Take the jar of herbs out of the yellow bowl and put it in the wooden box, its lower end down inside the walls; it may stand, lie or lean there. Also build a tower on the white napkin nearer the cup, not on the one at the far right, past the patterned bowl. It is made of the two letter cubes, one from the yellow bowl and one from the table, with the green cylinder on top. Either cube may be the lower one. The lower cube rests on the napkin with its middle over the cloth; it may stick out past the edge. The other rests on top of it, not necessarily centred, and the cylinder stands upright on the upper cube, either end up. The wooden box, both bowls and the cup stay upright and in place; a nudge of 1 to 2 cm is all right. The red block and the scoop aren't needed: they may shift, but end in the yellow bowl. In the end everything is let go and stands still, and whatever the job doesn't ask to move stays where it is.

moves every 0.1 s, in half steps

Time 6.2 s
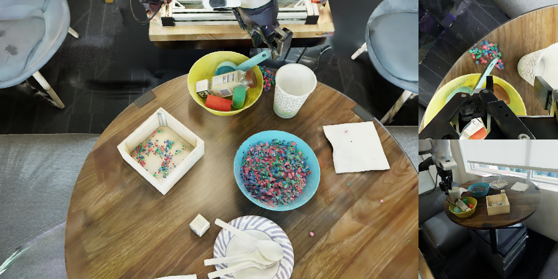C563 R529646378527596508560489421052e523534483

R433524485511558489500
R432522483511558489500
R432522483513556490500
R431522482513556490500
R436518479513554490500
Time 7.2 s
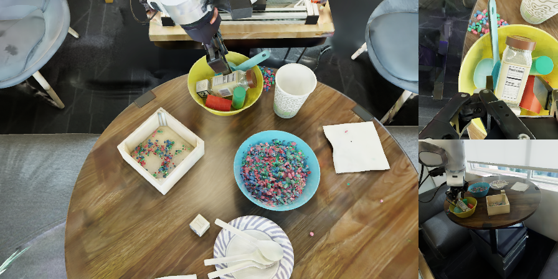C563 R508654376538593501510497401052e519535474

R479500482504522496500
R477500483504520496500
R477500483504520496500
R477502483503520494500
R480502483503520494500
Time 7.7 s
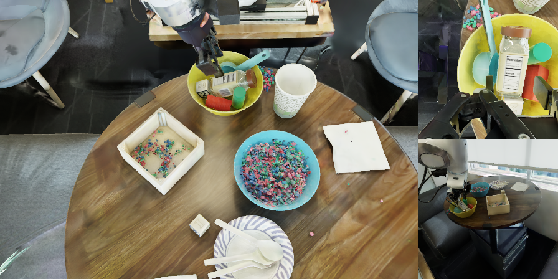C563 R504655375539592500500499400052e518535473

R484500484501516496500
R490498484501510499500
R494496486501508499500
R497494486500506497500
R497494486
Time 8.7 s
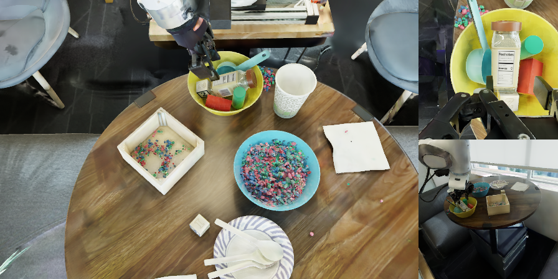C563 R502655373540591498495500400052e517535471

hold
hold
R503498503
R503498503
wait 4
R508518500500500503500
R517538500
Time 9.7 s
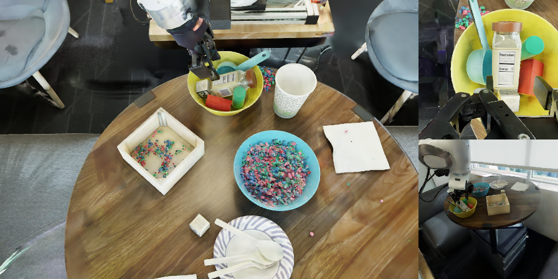C563 R503655373541591498495500400052e517535471

R517538500
R521550499499498504500
R523552497
R521548499497498506500
R518544499497496506500
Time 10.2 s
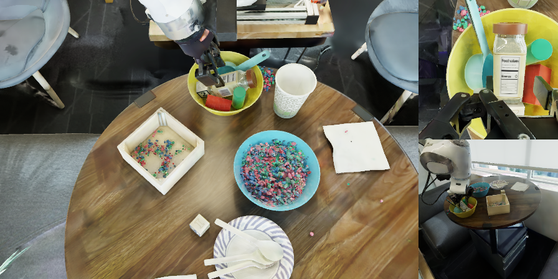C563 R506661373541591499495502400052e517536467

R516540499496496504500
R513534499
R511532500
R510526501496496504500
R510526501496496504500
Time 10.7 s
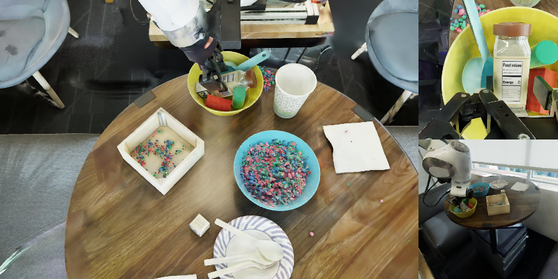C563 R507665373540591500494502400052e517537465

R511528500494496503500
R511528500494496503500
R510526501494496503500
R506522503496496504500
R504518504496496504500
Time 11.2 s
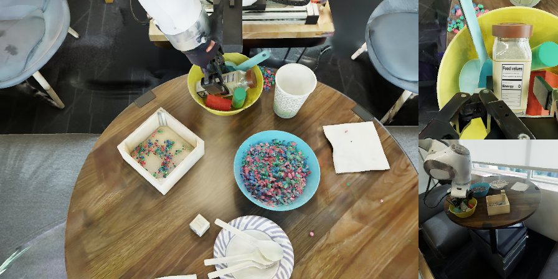C563 R508667373541591500494502400052e517537464

R504514504496496504500
R504512504496496504500
R504512504496496504500
R504510504494496503500
R503506503
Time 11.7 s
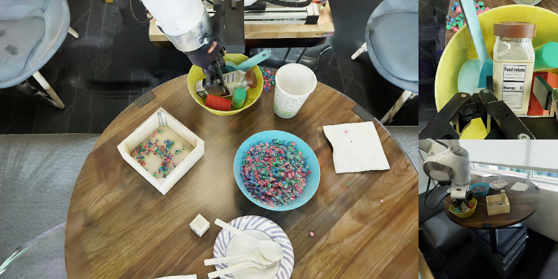C563 R509669373539592499495501400052e517537464

hold
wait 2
R500496503
R500496503
R500496503
hold
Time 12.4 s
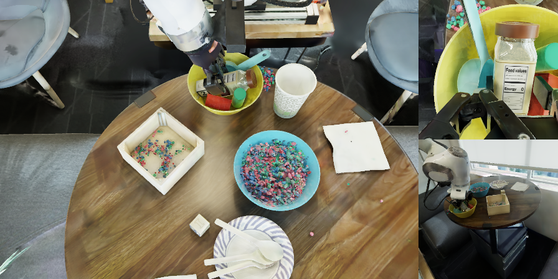C563 R509669373539592498496500400052e517537464

hold
hold
hold
hold
R499500499501500499460
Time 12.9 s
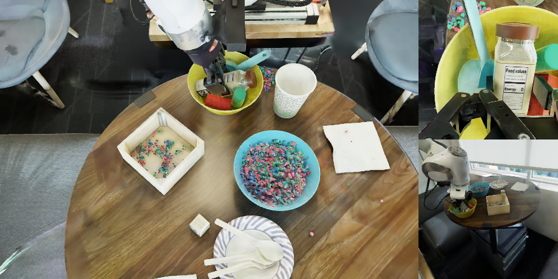C563 R509669373539592498496499400051e517537464

R499500499503500500460
R499500499503500500460
R499500499503500500460
R499500499503500500460
R499500499503500500460
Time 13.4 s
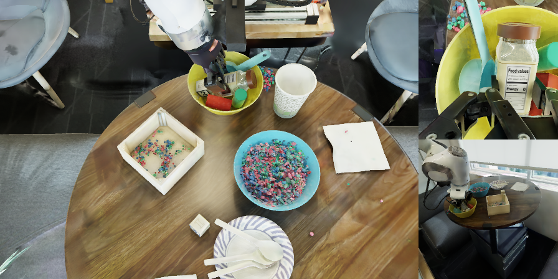C563 R509669373539592498496499400041e517537464

hold
hold
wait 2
R497484497
R497466497
R497448497
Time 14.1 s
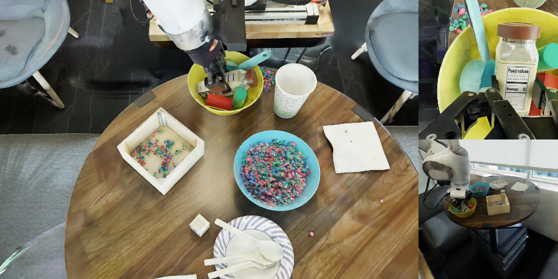C563 R509668373540592500496501400041e517537465

R497432497
R497402500
R499378501
R499400504
R499432504
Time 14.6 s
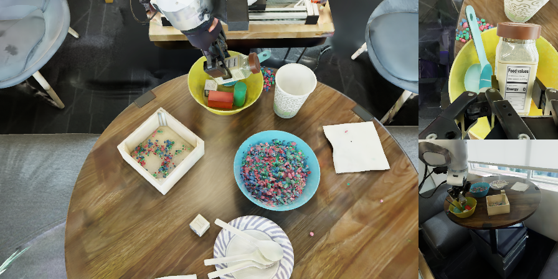C563 R509652372540592500496501400041e518535472

R500468506
R500492506
R500500506
R499500504
R500500503
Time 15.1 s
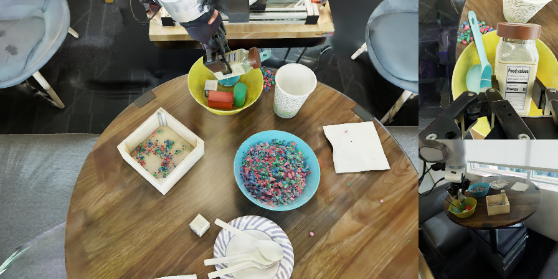C563 R509650373539592499496501400041e519535475

hold
hold
hold
hold
hold
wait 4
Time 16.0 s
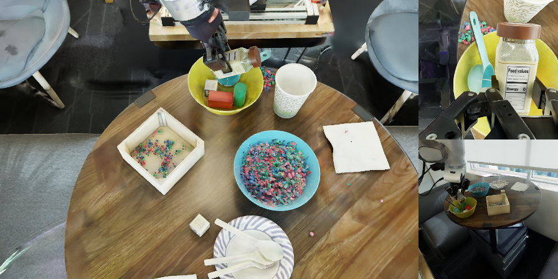C563 R509649373539592499496501400041e519534475

hold
hold
hold
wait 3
R487490484497488503490
R474480469496476504490
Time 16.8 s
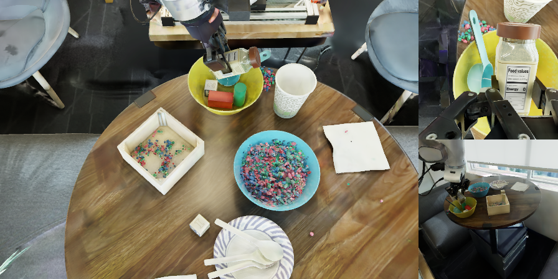C563 R508649373538593499497500400041e519535475

R467478459492460506490
R467482453490450507490
R467492453492442506490
R469500452493440507490
R466504449494438506490
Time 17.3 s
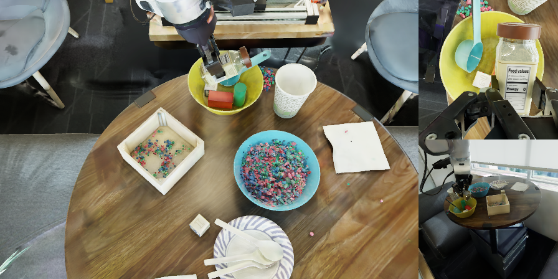C563 R503646367531595501525493403041e518535471

R463506446494438506490
R459506442494438506490
R456506439494438506490
R453506436494436506490
R455508435494436506490
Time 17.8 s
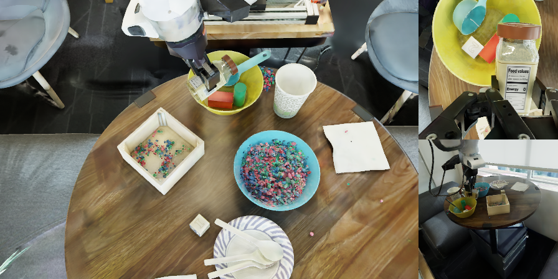C563 R496646358523597505557491418041e516538461

R453508434496436507490
R453508434496438507490
R453508434496438507490
R453510434496438507490
R453510434496436507490
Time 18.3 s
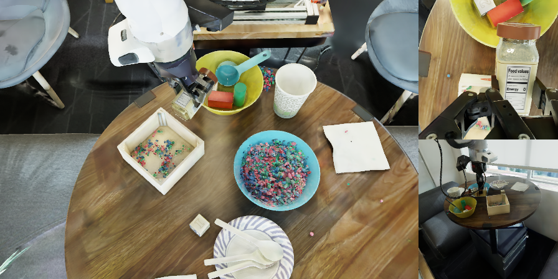C563 R487646348513599505582492443041e514541452

R453510434496436507490
R456510436493436507490
R456512439493438507490
R457512441493438507490
R459514442492438509490
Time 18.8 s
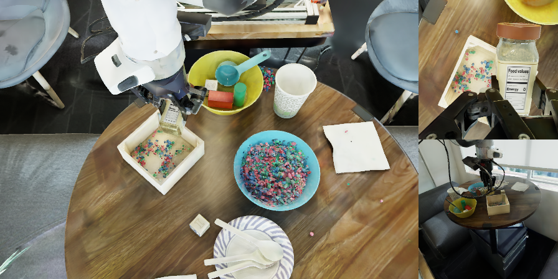C563 R480647339505600503597496475041e513544446

R463514446492440509490
R467516451493442507490
R472516458496454504490
R474516460496466501490
R473518459497478500490
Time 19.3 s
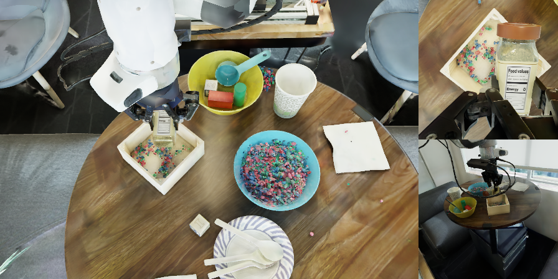C563 R476648333499600500600501500041e512547443

R472520458499484499490
R476528462501488499490
R480536466501490499490
R487550473500490497490
R490560479500490497490
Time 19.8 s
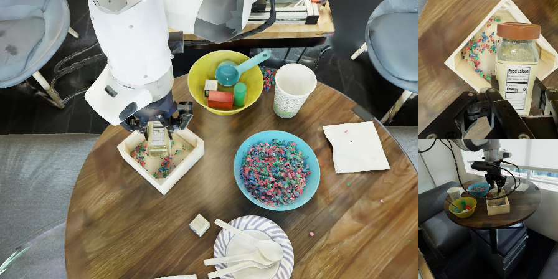C563 R473652330498600499600502503041e511549439

R491572483500492497490
R494576486501492496490
R496566490501492496490
R499560493501492496490
R499552496499492496490
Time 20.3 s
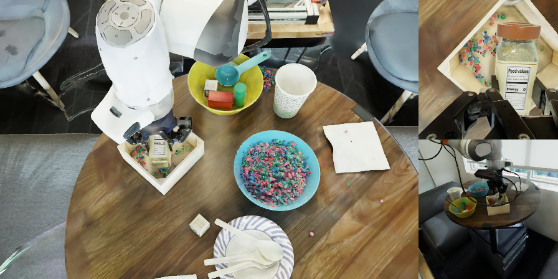C563 R472662328498600500600502503041e510553434

R500546497499492496490
R501542499499492496490
R501538499500492494490
R501530499500492494490
R500530497500492494490
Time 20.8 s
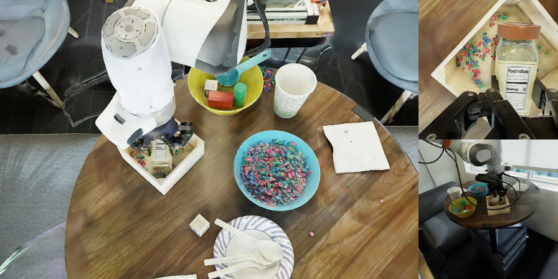C563 R472667329498600500600502503041e509554433

R500530497499492496490
R501532499499492496490
R501532499499492496490
R501528499500492494490
R501522499500492494490
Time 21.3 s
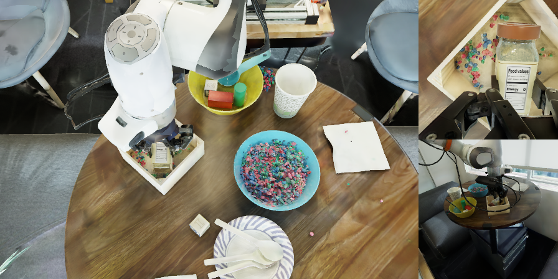C563 R472669329498600500600502503041e509555432

R500518497500492494490
R500516497500492494490
R500514497499494496490
R501514496499494496490
R501514496499494496490
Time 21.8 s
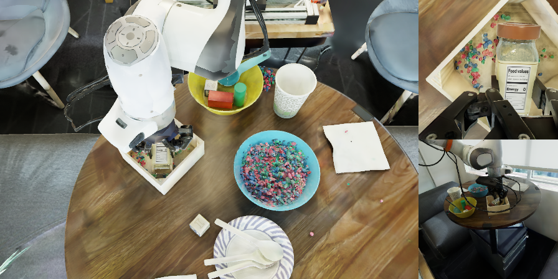C563 R472670329498600500600502505041e508555432

R500510497
R503506497
R503500497
R503498497
R503498497
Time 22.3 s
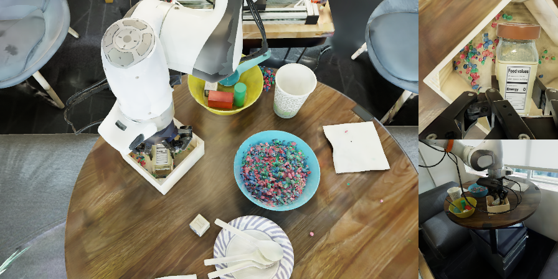C563 R472672329500600499600500507041e508555432

hold
hold
hold
R499498499500500500519
R499498499500500500519
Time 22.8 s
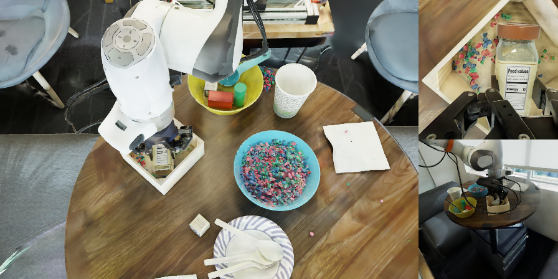C563 R472672329500600499600500507044e508555432

R499498499500500500519
R500500500500500500513
R500502503503500500505
R500504503
R500504503
R500504503
R500504503
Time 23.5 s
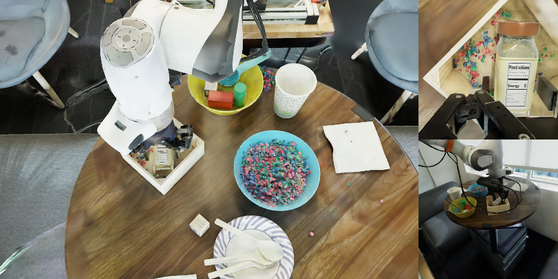C563 R472671328500600499600500507060e508556432

hold
hold
hold
hold
hold
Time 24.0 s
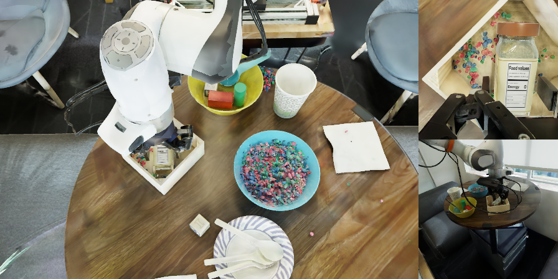C563 R472672328500600500600500507060e508556431

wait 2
R499474501
R499448501
R499422501496496499500
R500404506493490499500
R513414487487478496500
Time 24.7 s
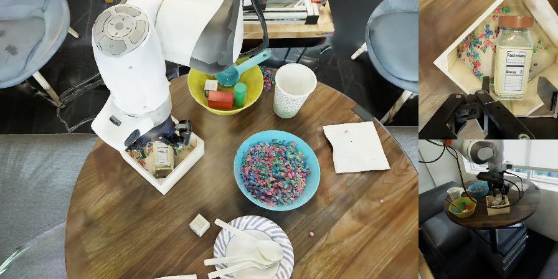C563 R472663326500600498600500510060e508554433

R525430466484470493500
R535462450482462490500
R539486443480458489500
R539504432479456487500
R538514419476456487500
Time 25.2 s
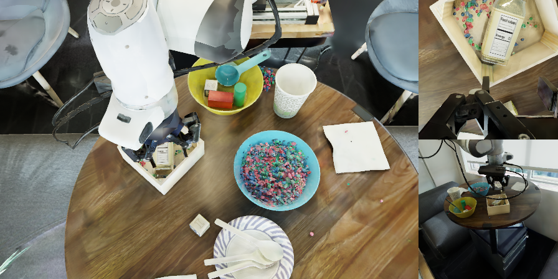C563 R479656318507599489594497534060e508554434

R537522409475458486500
R537524404473458487500
R522518426480470492500
R518516431480470492500
R518512436479470490500
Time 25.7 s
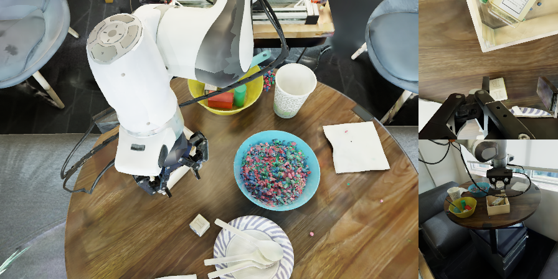C563 R485660306517597482583496556060e505560428

R515508445480474492500
R513514450483480492500
R510516456484484493500
R510516459486486494500
R508516463487490496500
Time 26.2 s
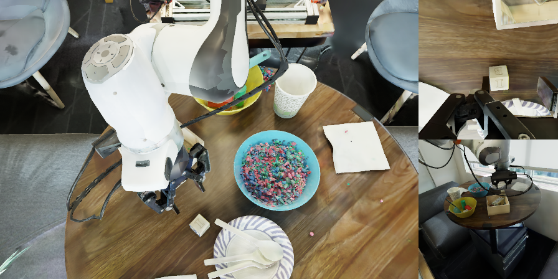C563 R488663300522595478575498567060e502565425

R507512467489492494500
R507510470489492494500
R506508472489492494500
R506508472490494496500
R504506473490496496500
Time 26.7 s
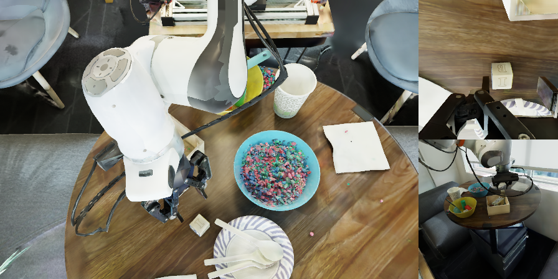C563 R489666297525594477571498571060e501568423

R503502477492498497500
R501498482492500497500
R500496486492500497500
R500494486493500496500
R500494489494500497500
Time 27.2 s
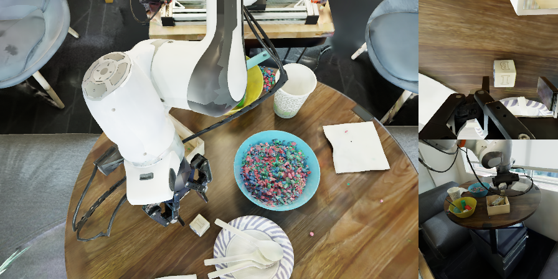C563 R489666296526593476570499572060e500569422

R499496490
R499498493
R501500496
hold
hold
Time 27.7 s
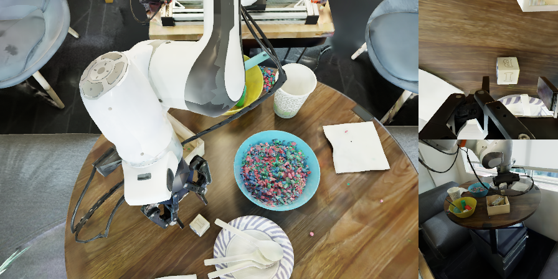C563 R489666295527593474570500571060e500569422

hold
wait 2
R504524496500498500500
R510546490500494500500
R514562486
R517568480
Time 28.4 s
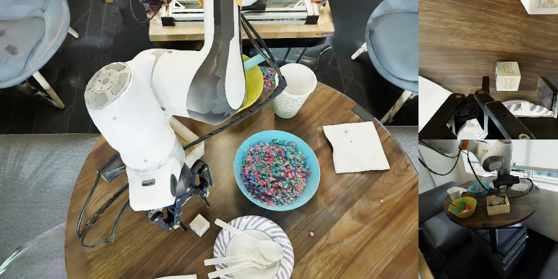C563 R491671294528593475568499573060e499572420

R514558480
R513546482
R508524486
R504510490
R500500494500500503460
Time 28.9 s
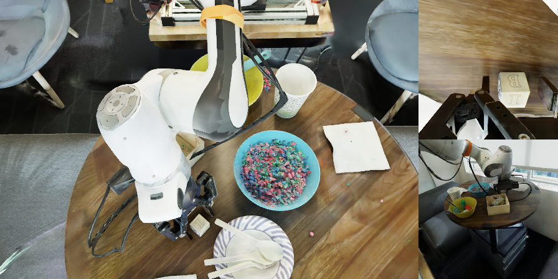C563 R493679292528592475568499573059e499577417

R499498496500500503460
R499500499500500503460
R499502501500500503460
R499504501500500503461
R497504503501500501470
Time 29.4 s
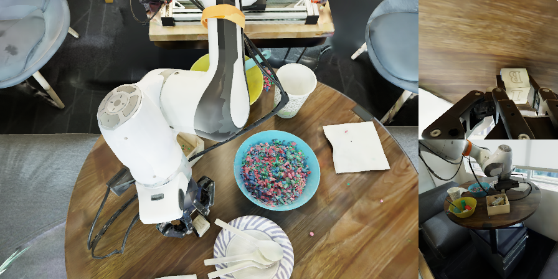C563 R493678291528592474568500573030e499577417

R497504506501500501471
R496504504501500501471
R497504506501500501471
R497504506
R497504506
R497504506
R497504506
R492486509
R486468514
R486448517
R490426518
R499400518
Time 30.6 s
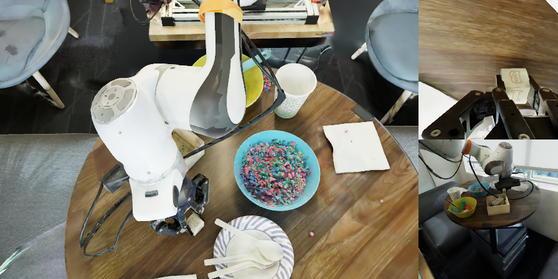C563 R490674291526593474568501573030e499575418

R504384518
R507406518
R509436517
R509466514
R509484514504502496490
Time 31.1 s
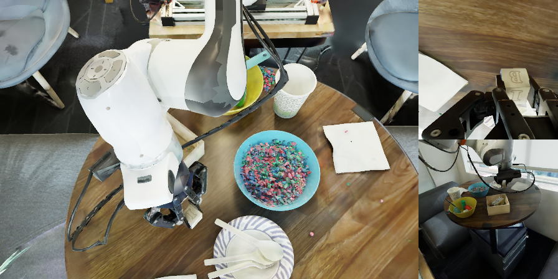C563 R489662292526593474567502574030e500570421

R510488513504502496490
R509486511
R507486507
R506488506
R506492503
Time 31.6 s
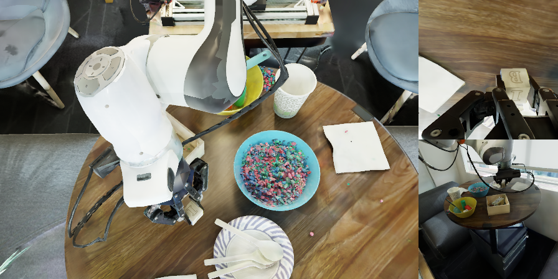C563 R490661293527593475568500573030e500569422

R504496501
R503500500
hold
hold
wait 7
R520478506499508501490
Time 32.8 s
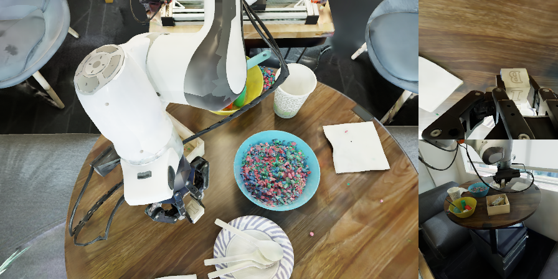C563 R491661294528593475568499573030e500568423

R538454515499516501490
R562450528499524501490
R581456541500528503490
R592468552501532501490
R591484559501532501490
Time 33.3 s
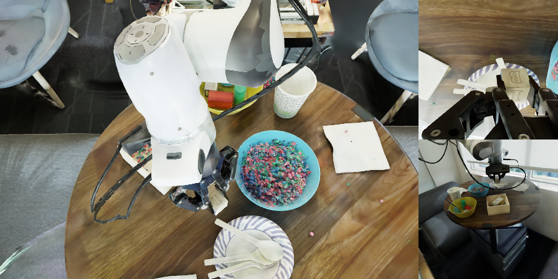C563 R503654296524593471577499563030e506560428

R586492563500530503490
R579496565500528503490
R552498552500522503490
R550496549500522503490
R551496548500524503490
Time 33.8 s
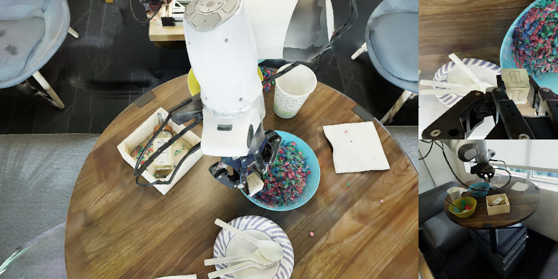C563 R519653305521593469585498552030e514551435

R562496551499526504490
R550494541499520504490
R552494544499520504490
R552492544499522504490
R561494547499524504490
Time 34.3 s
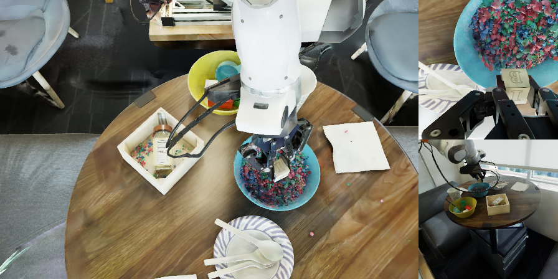C563 R532653311517593467591498541030e519547440

R547494538499518504490
R551492539499518504490
R552492538497522506490
R562492542497524506490
R550492535497518503490
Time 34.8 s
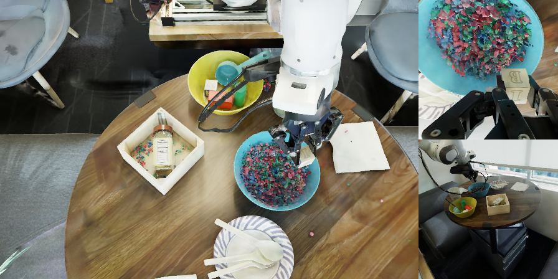C563 R545653318512593466595499530030e524544445

R554492537497518503490
R554490537497522503490
R562492539497524503490
R551492531496518501490
R555492532496518501490
